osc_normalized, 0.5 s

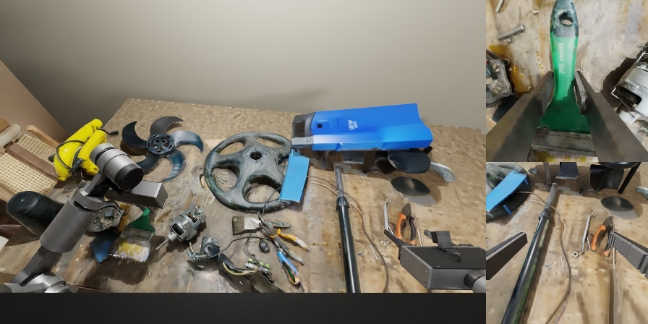R 395 -411 173, 77 -3 -63, -2 -100 2, 92. L 517 307 82, 16 6 -99, -14 -99 -8, 23. Base. Camera 144 1 731, 66 1 -75, 0 -100 -1

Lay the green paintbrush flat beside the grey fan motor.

[0.000, 0.000, 0.000, 0.000, 0.000, 0.000, -1.00, -0.035, -0.020, -0.130, -0.006, -0.021, -0.055, 1.00, 0.000, 0.000, 0.000]
